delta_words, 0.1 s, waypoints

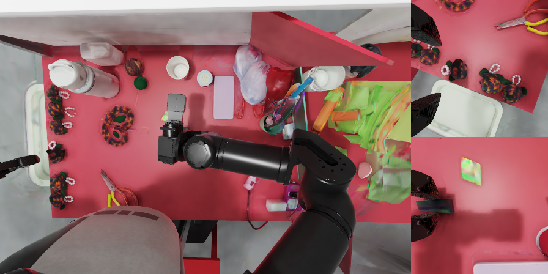R -113 832 -75, 0 100 0, 100 0 -8, 22. L -577 702 -152, 5 100 -3, -94 4 -33, 78. Camera 848, -4 99 -10, 100 4 0

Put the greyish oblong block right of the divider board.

R up 15 tipaway 0 close 22 L tipaway 0 open 1
